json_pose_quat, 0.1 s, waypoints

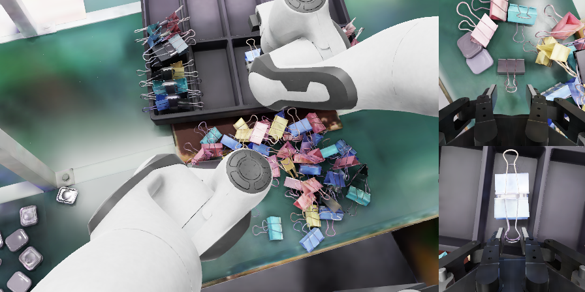R 625 -166 124, 19 1 -98, 3 -100 0, 23. L 336 47 88, 7 14 -99, 89 -46 0, 40. Camera 158 89 936, 36 -10 -93, -27 -96 0
{"right": {"position": [0.625, -0.166, 0.124], "rotation": [0.003, -0.995, -0.013, -0.096], "gripper": 0.023}, "left": {"position": [0.336, 0.047, 0.088], "rotation": [0.043, -0.851, -0.520, -0.067], "gripper": 0.040}}

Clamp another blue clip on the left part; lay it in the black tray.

{"right": {"position": [0.625, -0.165, 0.117], "rotation": [0.001, -0.995, -0.014, -0.096], "gripper": 0.000}, "left": {"position": [0.336, 0.048, 0.081], "rotation": [0.040, -0.855, -0.513, -0.062]}}
